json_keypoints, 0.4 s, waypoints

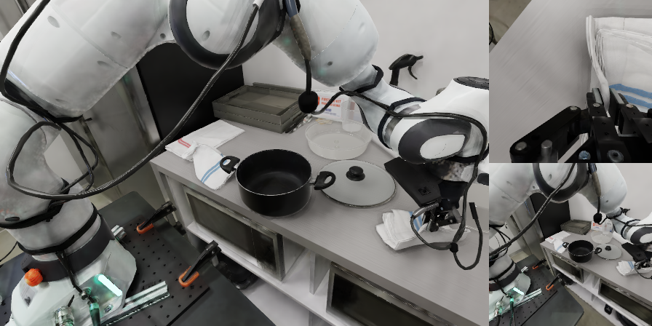R 600 -418 88, 2 -2 -100, 65 76 0, 9. Camera 33 -464 609, 53 64 -56, 71 -69 -12
{"arm": {"points": [597.7, -415.3, 207.8, 591.0, -428.9, 87.9, 609.9, -406.7, 87.9]}}

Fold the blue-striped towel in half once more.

{"arm": {"points": [636.8, -351.2, 230.6, 617.8, -376.4, 114.4, 630.8, -361.6, 110.8]}}
